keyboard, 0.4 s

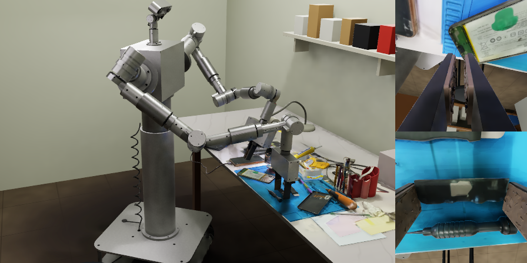R 334 819 1553, -1 100 0, 27 0 -96, 70. L 220 766 1778, -38 92 -12, 53 11 -84, 6. Base. Camera 839, 0 34 94, 100 0 0

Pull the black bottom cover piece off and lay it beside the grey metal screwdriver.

R> d1 f6 x2 L> d1 w1 x1
